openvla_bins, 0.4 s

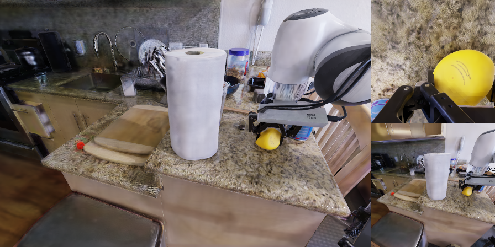R 257 54 558, 8 77 63, -96 -11 26, 59. Camera 365, -2 -85 -53

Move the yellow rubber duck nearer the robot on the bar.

128 128 128 129 128 127 254
